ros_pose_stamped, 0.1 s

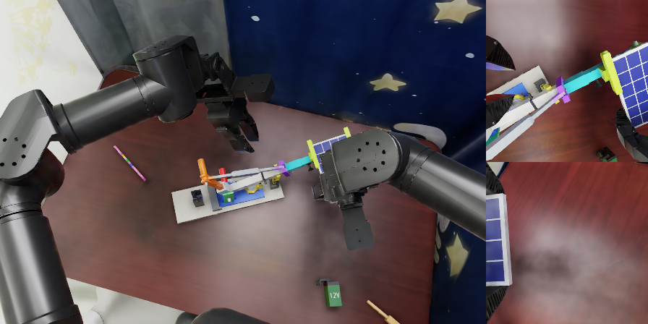R 449 -146 143, 26 -23 -94, -38 87 -32, 84. L 499 91 154, -17 -47 -86, -99 6 16, 28. Camera 148 14 969, 35 9 -93, 26 -97 0
right_pose: {position: {x: 0.4495, y: -0.1461, z: 0.1432}, orientation: {x: -0.213, y: 0.961, z: -0.143, w: 0.106}}
right_gripper: {position: 0.0845}
left_pose: {position: {x: 0.4988, y: 0.0909, z: 0.1542}, orientation: {x: 0.676, y: -0.689, z: 0.114, w: 0.235}}
left_gripper: {position: 0.0284}

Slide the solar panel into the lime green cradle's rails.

right_gripper: {position: 0.0430}
left_pose: {position: {x: 0.4988, y: 0.0909, z: 0.1542}, orientation: {x: 0.677, y: -0.689, z: 0.114, w: 0.235}}
left_gripper: {position: 0.0287}
